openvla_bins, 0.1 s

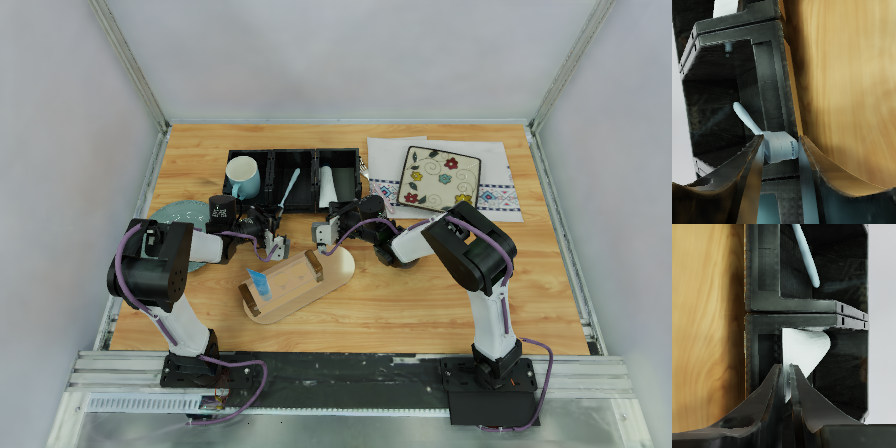R -11 -44 1056, -76 -29 58, -5 -87 -50, 3. L -149 -24 1056, 75 -21 62, -14 87 47, 25. Camera 952, -1 -50 -86

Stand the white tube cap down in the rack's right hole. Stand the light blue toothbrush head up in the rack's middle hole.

128 128 128 128 128 128 0 128 128 128 128 128 127 0
